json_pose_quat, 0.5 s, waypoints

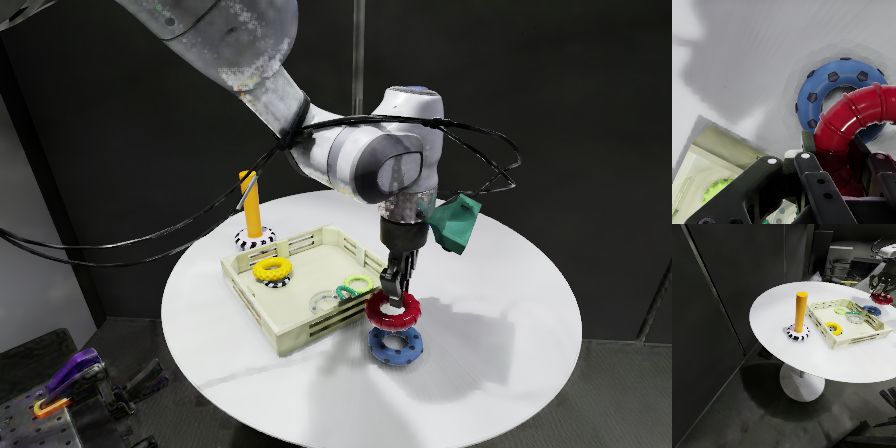R 632 -180 98, 3 -1 -100, -94 -33 -3, 29. Camera 187 -489 531, 60 64 -48, 72 -69 0
{"arm": {"position": [0.632, -0.180, 0.098], "rotation": [0.006, -0.815, 0.579, -0.016], "gripper": 0.029}}

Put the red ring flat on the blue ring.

{"arm": {"position": [0.643, -0.182, 0.059], "rotation": [0.011, -0.821, 0.571, -0.003], "gripper": 0.000}}
